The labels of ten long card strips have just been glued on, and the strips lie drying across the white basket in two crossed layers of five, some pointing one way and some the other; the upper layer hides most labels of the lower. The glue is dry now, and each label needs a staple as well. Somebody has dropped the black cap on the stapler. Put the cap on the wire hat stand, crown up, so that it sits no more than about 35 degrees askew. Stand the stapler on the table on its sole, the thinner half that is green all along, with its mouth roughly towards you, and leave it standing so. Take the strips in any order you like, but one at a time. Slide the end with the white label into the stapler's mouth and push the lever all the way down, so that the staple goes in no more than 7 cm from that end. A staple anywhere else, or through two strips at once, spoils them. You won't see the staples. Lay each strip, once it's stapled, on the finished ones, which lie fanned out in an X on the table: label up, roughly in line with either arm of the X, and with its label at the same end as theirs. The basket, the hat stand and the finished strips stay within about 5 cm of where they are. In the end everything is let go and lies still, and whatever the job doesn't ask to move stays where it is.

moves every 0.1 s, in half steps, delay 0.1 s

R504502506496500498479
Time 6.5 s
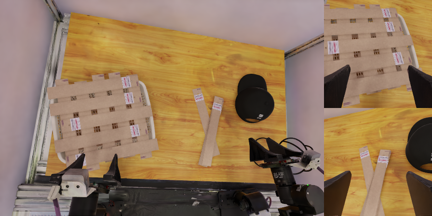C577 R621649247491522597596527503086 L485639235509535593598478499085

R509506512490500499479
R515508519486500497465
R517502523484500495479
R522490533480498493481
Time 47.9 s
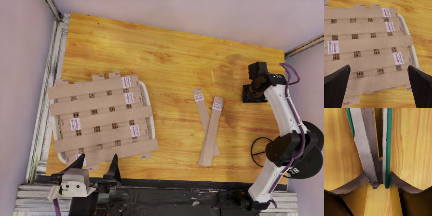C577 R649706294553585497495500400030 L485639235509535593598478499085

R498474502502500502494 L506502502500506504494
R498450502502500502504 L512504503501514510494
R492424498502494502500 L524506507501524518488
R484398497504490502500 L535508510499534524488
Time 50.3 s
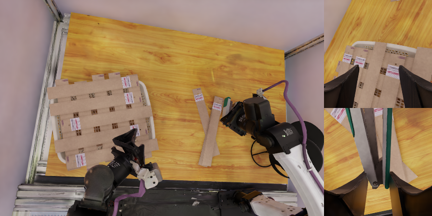C577 R600673262506593536587513453030 L514648246570538560539550423058

R409432455505442522500 L558508501533556510500
R407426457505442524500 L556510499535556508500
R406418462508442526500 L558510497534556506500
R404414462508442526500 L558508495534556504500
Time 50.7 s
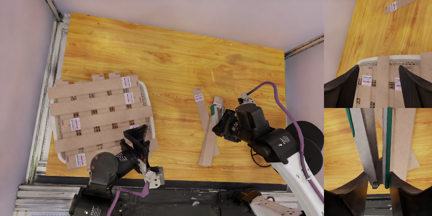C577 R588670253491595530597516479030 L521649249581535546515564425058

R403416460506442526500 L558508493536556502500
R405418458504442526500 L556506493536558500500
R428436470503458522500 L543500489528544498500
R434448472501460518500 L541496488526542496500
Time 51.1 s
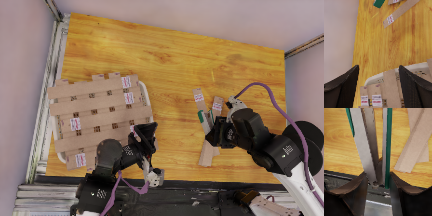C577 R578662248479594526598522501030 L527652250588532534499573432058

R438458474499464516500 L539488488526540494500
R436456476499464516500 L539488490524540493500
R437454478501468518500 L542490494526542492500
R445454481503472518500 L544482493527542490500
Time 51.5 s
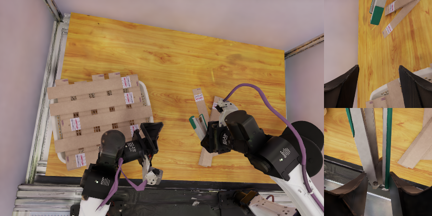C577 R571659243474595518596523516030 L531655251593530521488579440058

R453458487503476518500 L540478492525540490500
R463462492503482518500 L537478490523538491500
R468468498505488518500 L533478488521534489500
R472470502505492516500 L531484484515534489500
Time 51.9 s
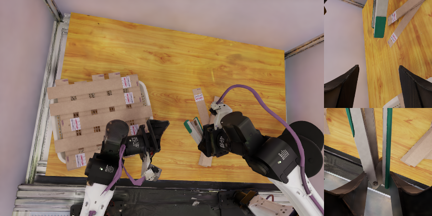C577 R568658241472595515594525523030 L536654253596526512483587453058

R472470504507492516500 L527490482512530491500
R472470504507492516500 L527488484512530491500
R472468504507492518500 L525490482510528491500
R474472506507494516500 L521490479504524492500
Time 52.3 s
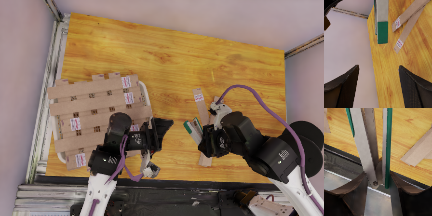C577 R568657240471594515594526524030 L538654254597523505480590461058

R478478505505496514500 L515492477498518494500
R484484507505498510500 L511490475496514494500
R490488505504500506500 L509488477494512494500
R496492504 L509490479492510494500
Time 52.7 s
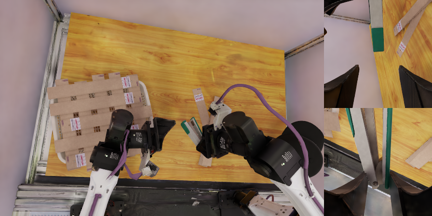C577 R565655241465593515592530526030 L539654254597522501479592466058

R500496502 L509490479492510496500
L507492484492508496500
L505496488494506498500
L502502492
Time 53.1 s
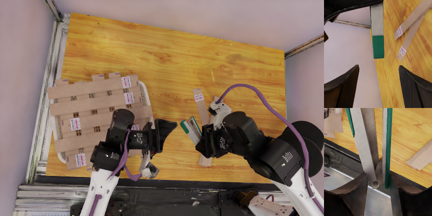C577 R565655241464592516591531526030 L540653252598521497480591464058

L500504496
hold
hold
hold
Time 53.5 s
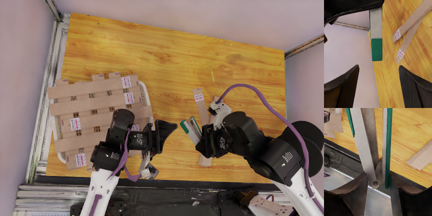C577 R565655241464592516591531526030 L540653251598521495479590463058

hold
hold
hold
hold
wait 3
